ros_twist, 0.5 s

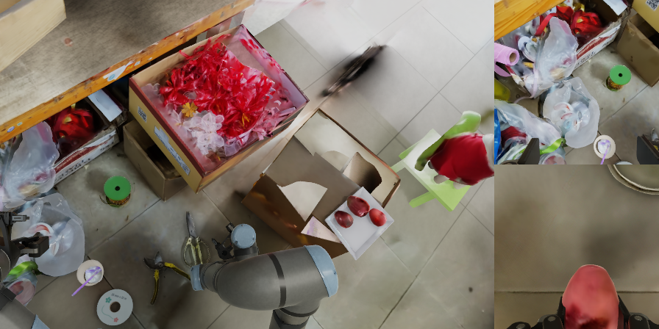R 452 -358 83, 16 -20 -97, 79 62 0, 44. L 371 276 603, 48 0 -88, 1 -100 0, 87. Camera 157 17 1525, 38 -27 -89, -9 -96 25

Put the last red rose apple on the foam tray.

right_twist: {linear: {x: -0.081, y: -0.085, z: 0.144}, angular: {x: 0.00, y: 0.00, z: 0.70}}
right_gripper: {position: 0.004}
left_twist: {linear: {x: 0.000, y: 0.000, z: 0.000}, angular: {x: 0.00, y: 0.00, z: 0.00}}
left_gripper: {position: 0.087}
